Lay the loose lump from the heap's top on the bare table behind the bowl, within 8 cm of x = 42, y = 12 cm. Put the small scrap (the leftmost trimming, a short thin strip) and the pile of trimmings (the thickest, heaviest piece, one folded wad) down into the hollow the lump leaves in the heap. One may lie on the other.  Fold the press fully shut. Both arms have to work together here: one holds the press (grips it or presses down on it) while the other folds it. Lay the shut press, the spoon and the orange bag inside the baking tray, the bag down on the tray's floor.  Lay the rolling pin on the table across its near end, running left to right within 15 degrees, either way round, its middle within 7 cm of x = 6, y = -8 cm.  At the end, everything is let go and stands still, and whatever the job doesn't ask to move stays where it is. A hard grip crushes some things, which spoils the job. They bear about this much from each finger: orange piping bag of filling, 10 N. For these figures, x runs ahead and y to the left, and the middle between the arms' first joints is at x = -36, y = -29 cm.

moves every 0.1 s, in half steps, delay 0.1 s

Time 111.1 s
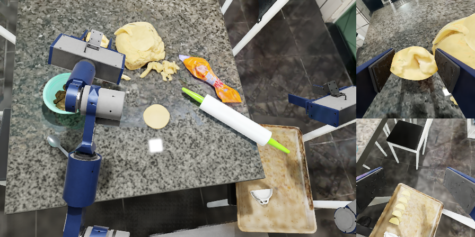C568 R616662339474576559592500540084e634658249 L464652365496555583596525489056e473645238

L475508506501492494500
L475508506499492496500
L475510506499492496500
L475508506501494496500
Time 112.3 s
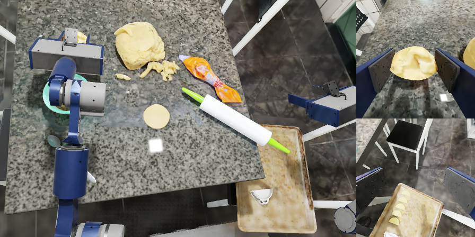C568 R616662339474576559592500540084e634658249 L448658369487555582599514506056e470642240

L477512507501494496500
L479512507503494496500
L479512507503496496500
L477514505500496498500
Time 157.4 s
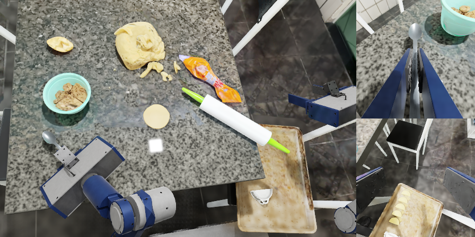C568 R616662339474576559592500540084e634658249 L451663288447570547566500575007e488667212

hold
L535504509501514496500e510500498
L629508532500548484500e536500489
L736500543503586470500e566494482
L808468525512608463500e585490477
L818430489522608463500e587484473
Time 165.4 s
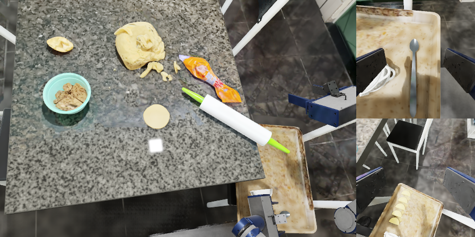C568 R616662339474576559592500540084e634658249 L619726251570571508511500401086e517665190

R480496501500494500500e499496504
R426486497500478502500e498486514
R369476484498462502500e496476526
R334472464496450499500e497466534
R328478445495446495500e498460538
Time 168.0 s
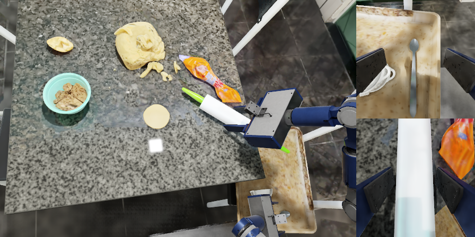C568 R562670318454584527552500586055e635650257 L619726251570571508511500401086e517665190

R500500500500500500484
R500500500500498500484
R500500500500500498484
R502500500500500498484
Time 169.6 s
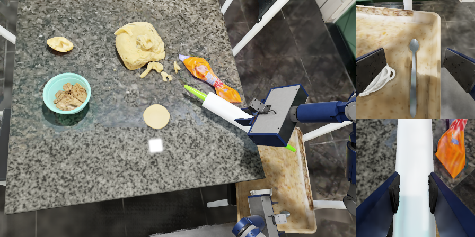C568 R563665318455586526551500586026e634647259 L619726251570571508511500401086e517665190

R500484502
R498494502
R500498500
hold
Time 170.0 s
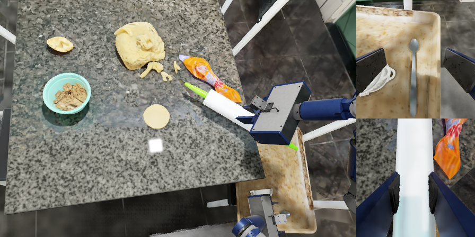C568 R563662318455585527551500586026e633645261 L619726251570571508511500401086e517665190

hold
R488498498500498502490e496498499
R459498492500490502490e484490502
R424496482499480504490e467478503
R392496467497470504490e453466503
R372496452497466504490e441456501
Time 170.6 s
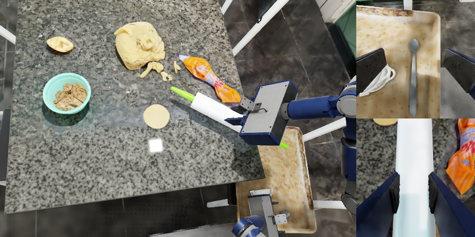C568 R552662315451585521542502591026e628642261 L619726251570571508511500401086e517665190

R358494437499462504490e436448496
R362498426500460502490e434444492
R371502417500462500490e435442488
R386508415502466498490e442446485
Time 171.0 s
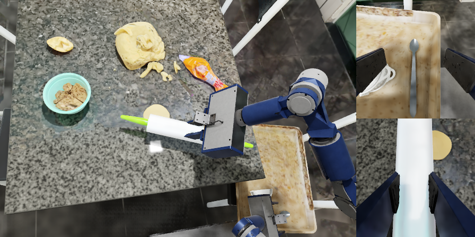C568 R523662301446584505515503599026e615631260 L619726251570571508511500401086e517665190

R405512419504470499490e450450482
R428514430504476499490e458458481
R449512448503482496490e468466485
R472508469502488498490e479476491
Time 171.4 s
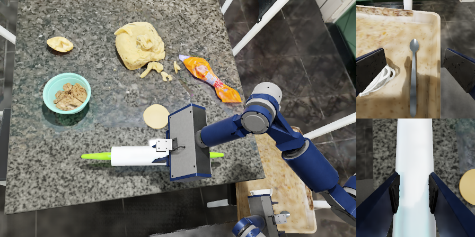C568 R504665285447585496494501600026e606622257 L619726251570571508511500401086e517665190

R490502488e494494497
hold
hold
hold
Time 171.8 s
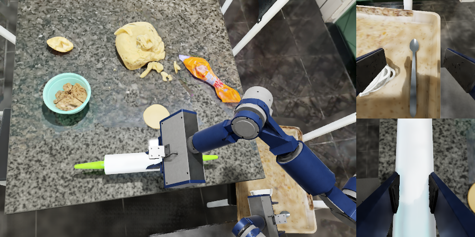C568 R501666283448585495490500600026e603619256 L619726251570571508511500401086e517665190

hold
R498506500
R498514498
R498518498
R496518497
R498516500
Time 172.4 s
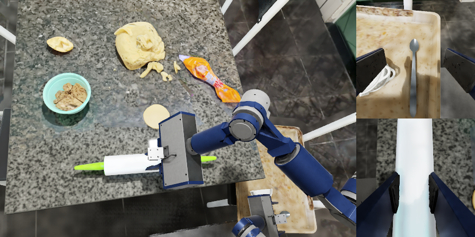C568 R501668282448585495490500599026e603620255 L619726251570571508511500401086e517665190

R500514500
R500506500500500500538
R500502500500500500538
R500500500500500498518
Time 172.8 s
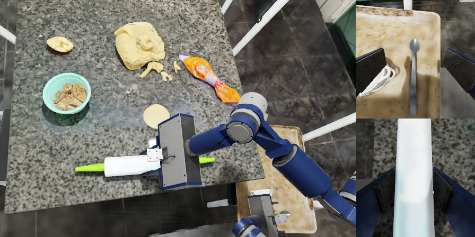C568 R501670282447585495490500599054e603621255 L619726251570571508511500401086e517665190

R502500500
hold
hold
R500492498
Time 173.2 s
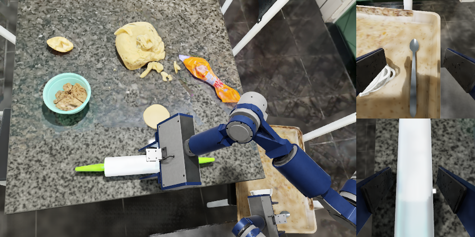C568 R500669282447585495490500599063e603620255 L619726251570571508511500401086e517665190

R500482500
R500478500
R500476500
R500478500
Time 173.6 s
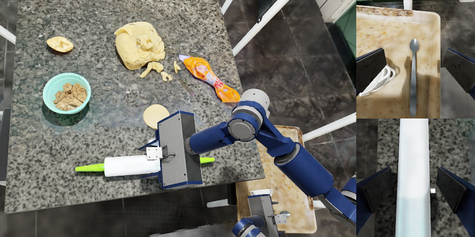C568 R500666283448585495490499599063e603619255 L619726251570571508511500401086e517665190

R502478500
R502476500
R500476500
R500478500
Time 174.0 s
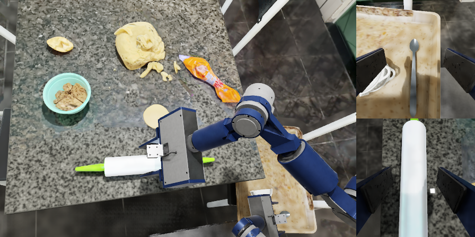C568 R500661283447585496490499599063e602616256 L619726251570571508511500401086e517665190

R500478500
R500488500
hold
hold
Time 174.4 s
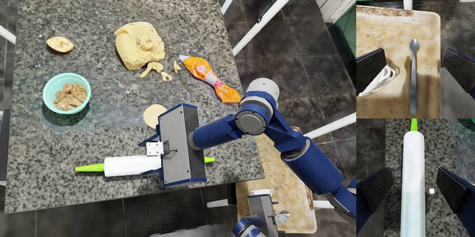C568 R500657283447585496489498599063e602614256 L619726251570571508511500401086e517665190

hold
R510498530499510504500e507510505
R534492606498536510500e526532514
R582494699500566514500e543552523
R646508757502588516500e561570526
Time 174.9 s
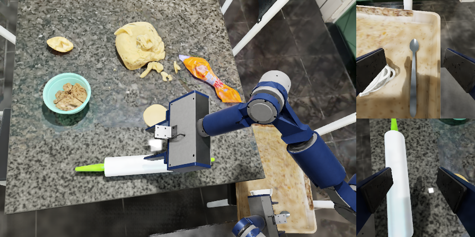C568 R505656298443582505509499600063e606619258 L619726251570571508511500401086e517665190

R702522764504594513500e568576521
R722532723505584507500e561566511
R660524632504554503500e540542504
R566512547502522500500e516516502
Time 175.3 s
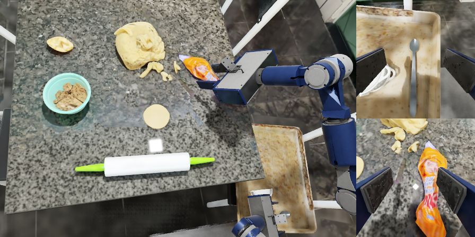C568 R545659348452577542565500576063e617632262 L619726251570571508511500401086e517665190

R513504508
R500500500
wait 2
R500510500500498500495
R498520502500498500495
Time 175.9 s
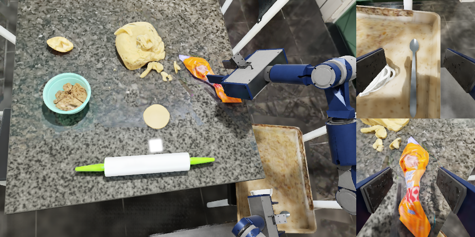C568 R550660351454576545570500572062e619634262 L619726251570571508511500401086e517665190

R498524502
R498522500
R498524500
R498524502
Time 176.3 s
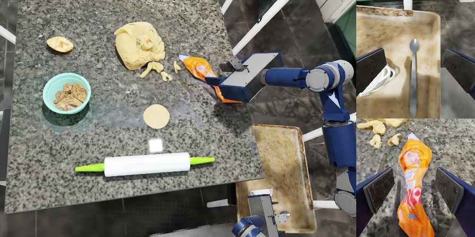C568 R549665351453576545569500572059e619636261 L619726251570571508511500401086e517665190

R498522502500500500495
R498522502500500500495
R498520502500500500495
R498516500500500500495
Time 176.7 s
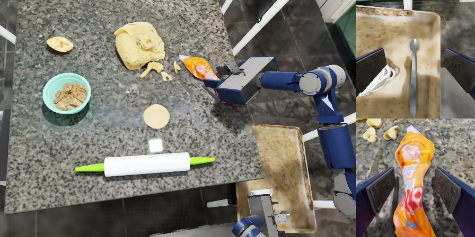C568 R549670352453576545570500572055e620637260 L619726251570571508511500401086e517665190

R500510500500500498495
R500504500500500498495
R500500500500500500495
R500500500500500500495
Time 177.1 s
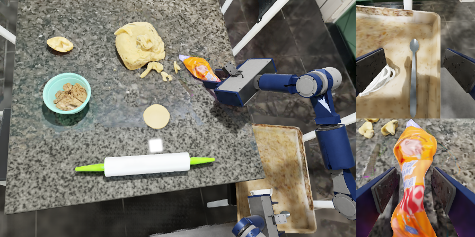C568 R549672352454576545570500572048e620638259 L619726251570571508511500401086e517665190

R498500500500500500495
R498500500500498500495
R500500500500500500495
R500500500500500500495
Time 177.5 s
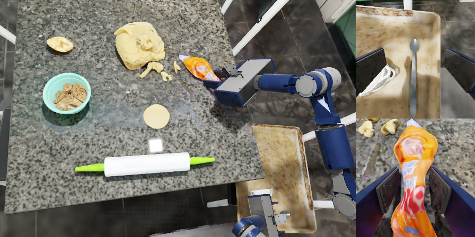C568 R548672352454576545569500572042e620638259 L619726251570571508511500401086e517665190

R500502500500500500495
R500502500500500500495
R498500500500500500495
hold
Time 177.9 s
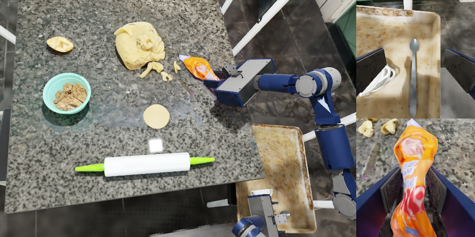C568 R548672352454576545569500572037e620638259 L619726251570571508511500401086e517665190

R500500500500500500495
R502502500500500500495
R500490500500500500508
R500478500
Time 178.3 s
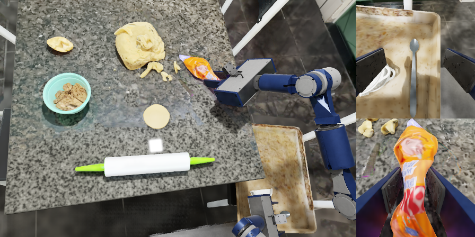C568 R549672352454576545569499572036e620638260 L619726251570571508511500401086e517665190

R500474500
R500474500
R500474500
R500474500
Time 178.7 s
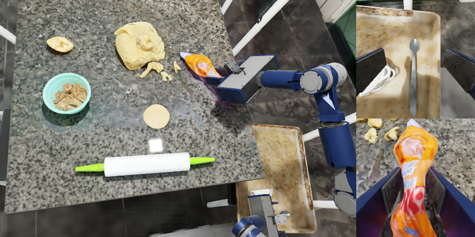C568 R549667352454577545569499572036e619636261 L619726251570571508511500401086e517665190

R500472500
R500474500
R500486502
R500496500
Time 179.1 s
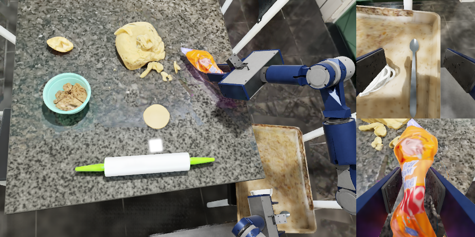C568 R549662352454576545569499572036e619633262 L619726251570571508511500401086e517665190

hold
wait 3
R504500501500502502500e500504498
R512500500499508506500e500516490
R527502498496518510500e499530480
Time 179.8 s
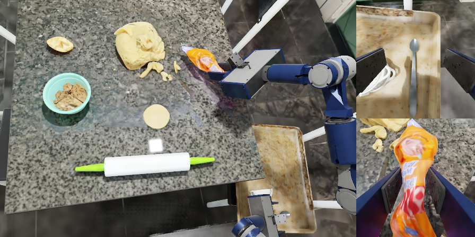C568 R549661352454576546570500571036e619634261 L619726251570571508511500401086e517665190

R543506497496528512500e499542469
R559508495496534514500e498550459
R578516490493540517500e497556451
R594520484493544517500e498558445
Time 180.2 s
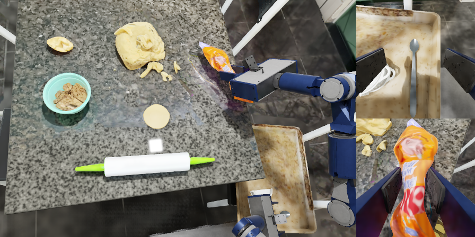C568 R560661352457572554584510553036e618643254 L619726251570571508511500401086e517665190

R605522478494546515500e499554441
R610522472494546515500e499548441
R606522468494544513500e500542445
R594520468494538511500e501532454
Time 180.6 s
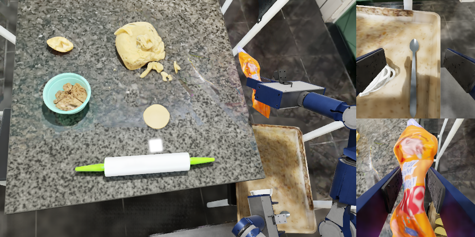C568 R583665347469570564595523521036e618654243 L619726251570571508511500401086e517665190

R571516473495528507500e500522464
R543512482497516504500e499514478
R517506493500506502500e502506490
R503502496
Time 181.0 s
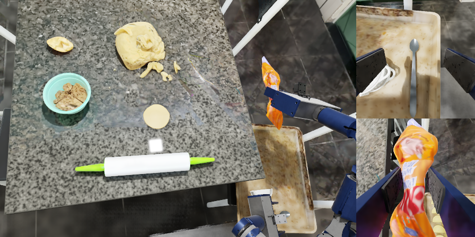C568 R596668342477571566596528503036e618659236 L619726251570571508511500401086e517665190

hold
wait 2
R506504501500502498500e506504501
R520516503501504494500e525516498
R536532502504508490500e552530494
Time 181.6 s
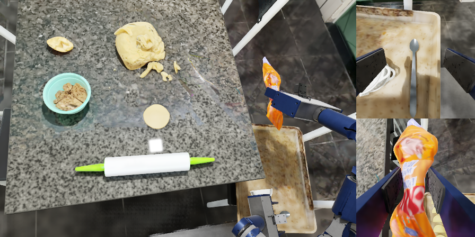C568 R597668342478571567596528501036e620660235 L619726251570571508511500401086e517665190

R549548497506510487500e577544486
R558566491507510483500e600548479
R560578479507508483500e620546472
R562592465507504483500e635540466
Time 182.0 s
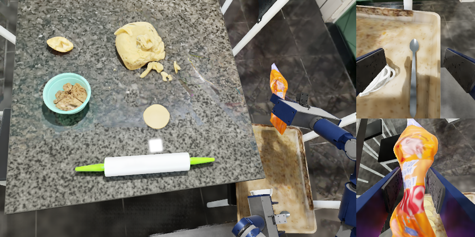C568 R607679341490569572598519495036e638668232 L619726251570571508511500401086e517665190

R560602451505502483500e644526462
R561612433501498482500e650510461
R562616416496494485500e648494458
R561616404492492489500e636480460
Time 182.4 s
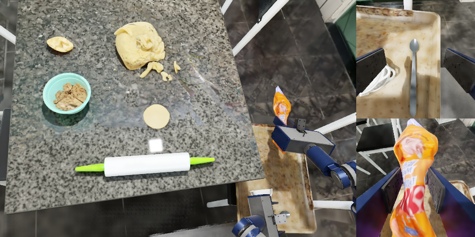C568 R620702329499568573599508494036e668672224 L619726251570571508511500401086e517665190

R564610399490492488500e625468465
R562598398487492490500e608462470
R553580407487494494500e585462477
R546558428489496494500e563468485
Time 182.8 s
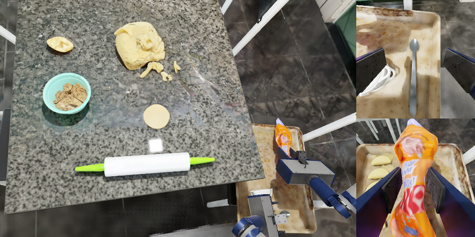C568 R632724307499574567600502499036e692667217 L619726251570571508511500401086e517665190

R529532458494496497500e536480491
R511512483e515492496
R503502496
hold
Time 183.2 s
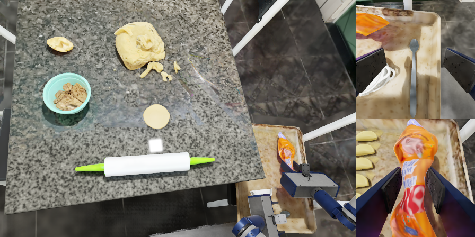C568 R637731299499577564600500501036e700663215 L619726251570571508511500401086e517665190

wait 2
R500510500
R500520500
R502524500
R500524500
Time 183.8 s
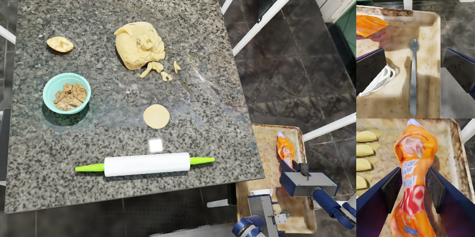C568 R637732300499576565600500501036e700663214 L619726251570571508511500401086e517665190

R498522498
R498522498
R500520500
R500516500
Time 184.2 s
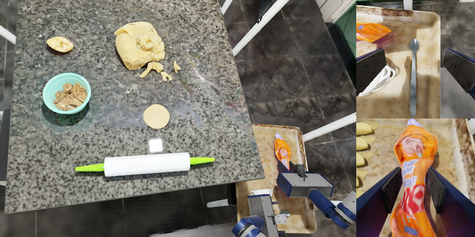C568 R637737300499576565600500501036e698664213 L619726251570571508511500401086e517665190

R500508500500500500522
R500502500500500500522
R500500500500500500507
hold
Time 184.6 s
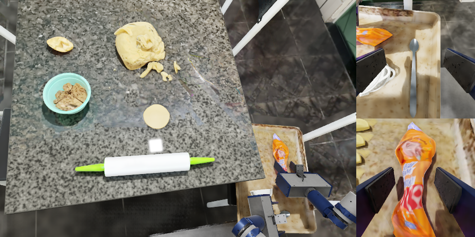C568 R637738300499576565600500501057e698665213 L619726251570571508511500401086e517665190

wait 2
R500490500
R500478500
R500472500
R502472500
